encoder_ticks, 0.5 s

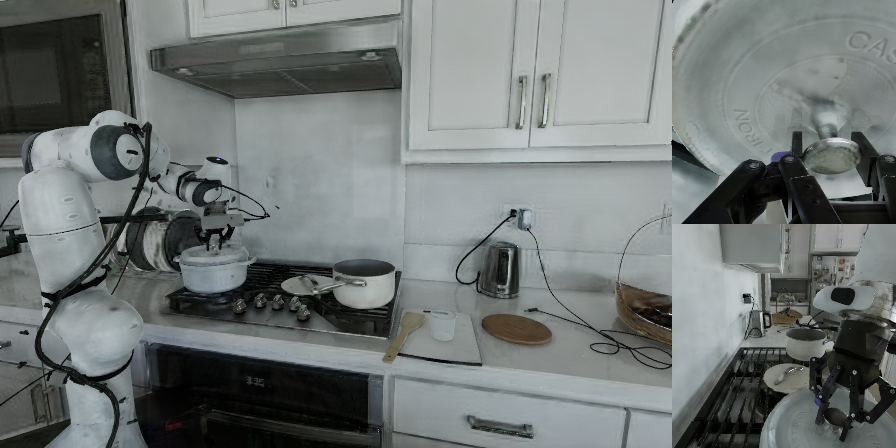R joints 23 -7 24 -123 25 133 -54, 358 479 188, 2 42 -91, -100 6 0, 37. Camera 52 -815 476, 54 83 -16, 84 -55 -1
2315,1970,2325,653,2338,3563,1432,37

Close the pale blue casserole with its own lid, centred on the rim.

2318,1965,2320,648,2341,3563,1430,78
